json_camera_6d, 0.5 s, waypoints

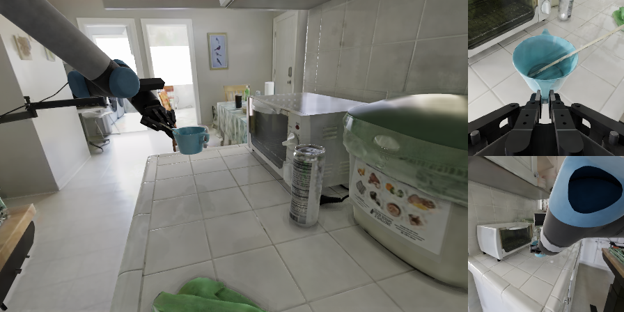R -192 -75 703, 67 72 -15, -52 33 -79, 8. Camera 305, -4 -93 -37
{"arm": {"position": [-0.192, -0.075, 0.703], "rotation": [0.524, -0.607, -0.597, -0.521, 0.326, -0.789], "gripper": 0.008}}

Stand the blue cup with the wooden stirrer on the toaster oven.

{"arm": {"position": [-0.175, -0.111, 0.693], "rotation": [0.545, -0.625, -0.558, -0.449, 0.345, -0.825], "gripper": 0.000}}
